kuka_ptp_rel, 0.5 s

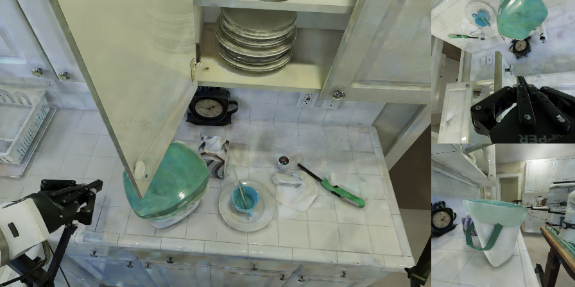R joints -28 -67 47 -108 13 104 40, 315 322 567, 78 -29 -56, 36 93 1, 0. Camera 62 32 1136, 57 10 -81, 18 -98 0

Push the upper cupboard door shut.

PTP_REL {A1 -2.59, A2 3.11, A3 0.31, A4 -1.98, A5 -0.34, A6 5.44, A7 -2.09}
GRIP(0.2)
